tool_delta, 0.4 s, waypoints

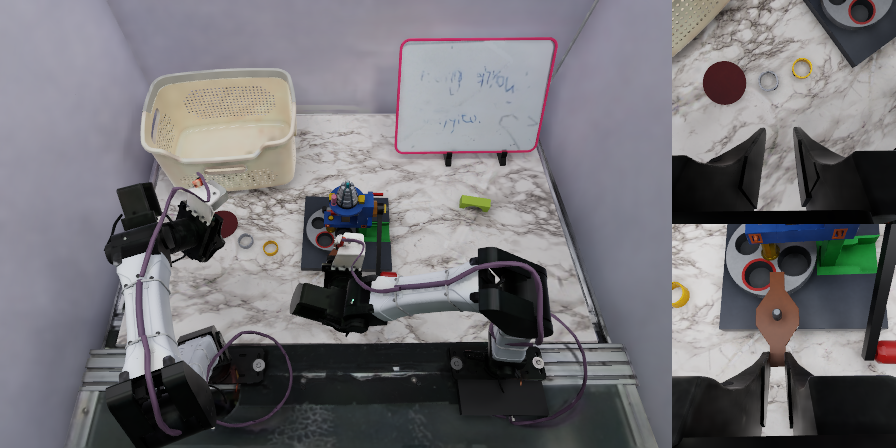R 11 853 353, -5 52 85, 100 8 1, 15. L -249 765 399, 44 67 60, 80 0 -59, 29. Camera 940, 1 87 49, 100 -1 0

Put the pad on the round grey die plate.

R486518522492503494485 L500500500500500500500
